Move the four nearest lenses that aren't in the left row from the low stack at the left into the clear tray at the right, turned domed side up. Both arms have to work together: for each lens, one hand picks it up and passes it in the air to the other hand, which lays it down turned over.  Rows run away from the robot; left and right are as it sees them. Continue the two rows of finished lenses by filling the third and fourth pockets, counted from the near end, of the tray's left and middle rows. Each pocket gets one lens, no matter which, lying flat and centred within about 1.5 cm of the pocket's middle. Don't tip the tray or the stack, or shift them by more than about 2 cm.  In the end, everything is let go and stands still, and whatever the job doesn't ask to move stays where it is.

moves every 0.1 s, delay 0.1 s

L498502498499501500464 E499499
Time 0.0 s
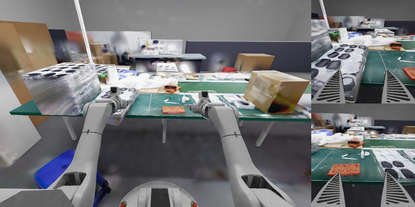C530 R566614440503543590600498497119e552592283 L443607442498541591600501502119e434591284 E500530

L496504495498503500464
L490509490495506501484
L485512486492508502500
L479515483491510502500
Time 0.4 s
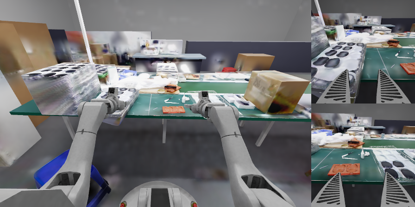C530 R566614440503543590600498497119e552592283 L441611438505547588600501494082e427589284 E500530

L477514482491511502500
L481510488494506502500
L484509490495505502500
L489510489494507501500
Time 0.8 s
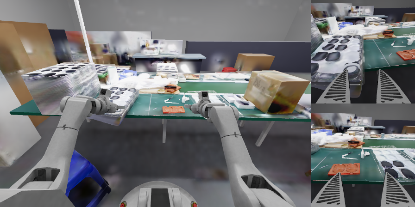C530 R566614440503543590600498497119e552592283 L435615433515555582598502481082e415584284 E500530

L486510489494506501500
L489506493496504501500
L492506494496504501500
L493506494496504500500
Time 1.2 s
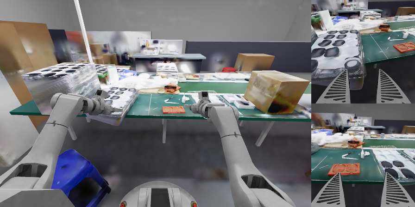C530 R566614440503543590600498497119e552592283 L432618430520561577596501473082e409580284 E500530

L492504494497503500500
L494504495498502501500
L496504496498502501500
L496503496498503500500
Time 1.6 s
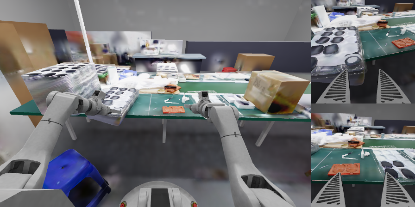C530 R566614440503543590600498497119e552592283 L429620428522564574595501470082e405576285 E500530

L495502496498503500500
L496501498
hold
hold
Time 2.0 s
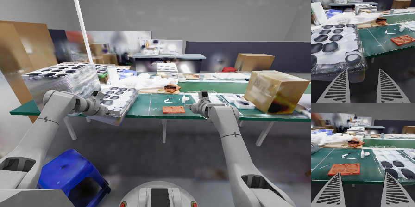C530 R566614440503543590600498497119e552592284 L428621427524565572595501468082e403574285 E500530

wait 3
B505499500
B510499501
B515498502
B519498503
B521497503
B521497504
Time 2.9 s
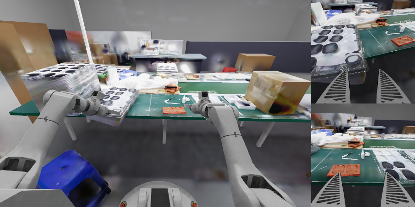C530 R565614441503543590600498498119e552592285 L428621428524565572595501468082e403574286 E500530

B522497503
B522496503
B522496504
B522496504
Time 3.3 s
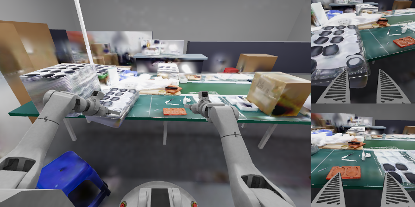C529 R564612440502543590600498499119e553590283 L426619425523565572595501469082e404572283 E500530

B522496504
B522496503
B522496503
B521496504
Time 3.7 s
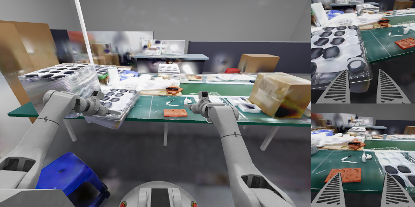C530 R566614443503543590600498498119e553592286 L428620429524565572595501468082e404574287 E500530

B521496504
B521496504
B522496504
B522496503
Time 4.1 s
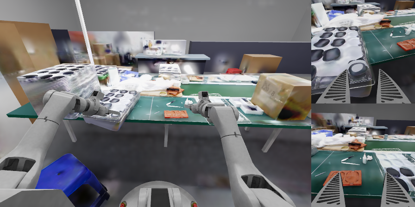C530 R566614441503543590600498498119e554592285 L429621427524565572595501468082e405574285 E500530

B522496503
B522496504
B522496504
B522496504
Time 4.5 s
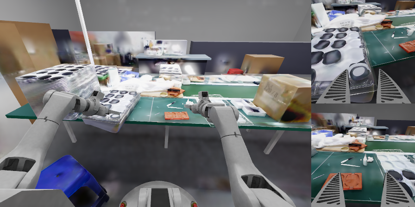C530 R566615442503543590600498497119e552593285 L428622429524565572595501468082e403575287 E500530

B522496504
B522496503
B521496503
B521496503
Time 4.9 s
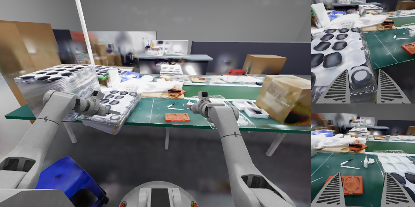C530 R564611443503543590600498498119e551589286 L426618429524565572595501468082e402571287 E500530

B521496504
B521496504
B522496504
B522496504
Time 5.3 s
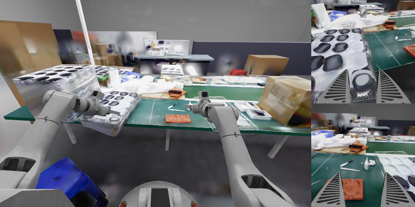C530 R565614442502543590600498498119e553592285 L427621427523565572595501469082e404574285 E500530

B522496504
B522496503
B522496503
B522496503
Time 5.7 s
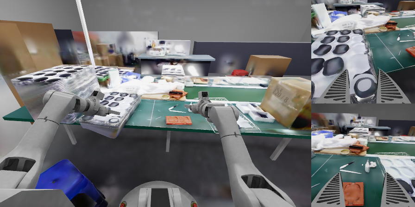C529 R565609442505543590600498496119e550587285 L428616431525565571594501466082e401569289 E500530

B521496503
B521496504
B521497504
B521497504
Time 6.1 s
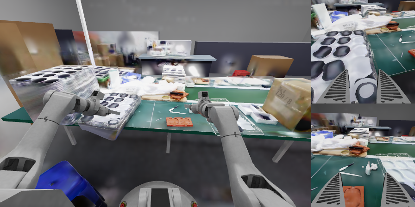C530 R565615443503543590600498497119e552593287 L427622430524565572595501468082e402576289 E500530

B522496504
B522496503
B522496503
B522496503
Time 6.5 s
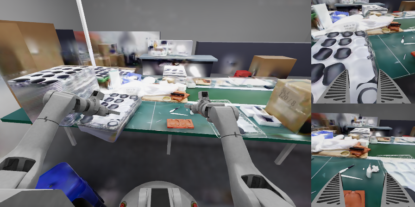C530 R567614442503543590600498498119e554592286 L429621429524565572595501468082e404574287 E500530

B522496504
B522496504
B521496504
B521496504
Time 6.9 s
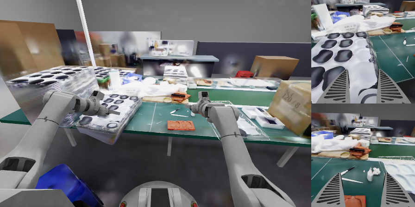C530 R565613443502543590600498499119e555591286 L428620427523565572595501470082e405573285 E500530

B521496503
B521496503
B522496503
B522496504
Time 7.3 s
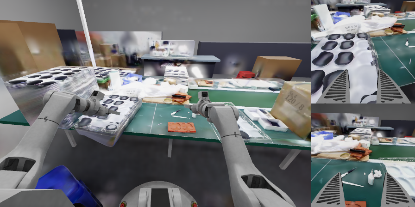C530 R566615442503543590600498497119e553593285 L429622428524565572595501468082e404575287 E500530

B522496504
B522496504
B522496504
B521496503
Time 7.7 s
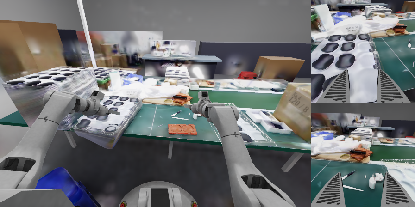C530 R566613441504543590600498497119e552592284 L428620428525565572594501467082e403574287 E500530

B521496503
B521496503
B521496504
B522496504
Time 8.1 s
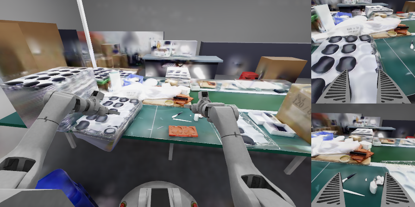C530 R566611441503543590600498498119e554589284 L429618427524565572595501468082e405571285 E500530

B522496504
B522496504
B522496503
B521496503
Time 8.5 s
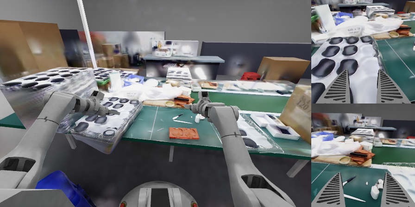C530 R568613441503543590600498497119e554591285 L430620428524565572595501468082e405573286 E500530

B521496503
B521496504
B521496504
B522496504
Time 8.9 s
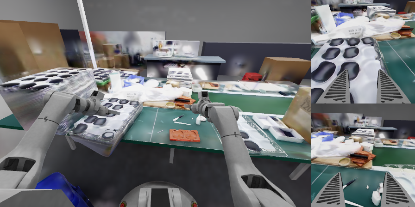C530 R566614443502543590600498499119e555592287 L429621428523565572595501469082e406574286 E500530

B522496504
B522497503
B522497503
B522497504
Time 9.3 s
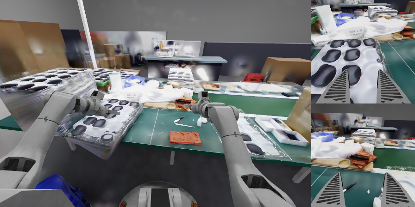C530 R566613443504543590600498497119e552591286 L428620430524565572595501467082e403573288 E500530

B522497504
B522497504
B521497503
B521497503
